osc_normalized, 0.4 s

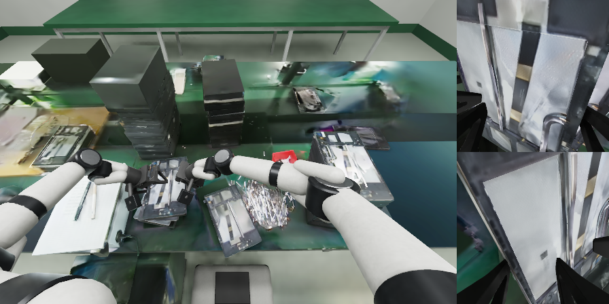R 429 197 117, 9 57 -82, 12 81 58, 43. L 408 292 125, 11 -48 -87, -16 86 -49, 87. Camera 115 15 751, 58 0 -81, 0 -100 -1

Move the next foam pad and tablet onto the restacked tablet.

[0.032, 0.125, -0.070, 0.000, -0.004, -0.022, 0.07, 0.049, 0.127, -0.073, 0.009, 0.006, -0.021, -0.92]
